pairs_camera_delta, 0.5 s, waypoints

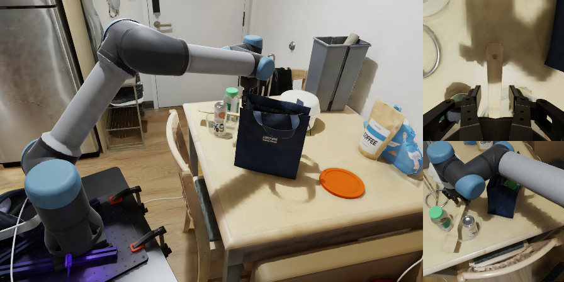R 155 -147 1183, -2 82 57, -32 53 -78, 40. Camera 675, 2 -82 -57

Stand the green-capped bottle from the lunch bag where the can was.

position x=+25 y=-73 z=-140 rotation rx=+0.7 ry=+25.2 rz=+16.2 grip=+1
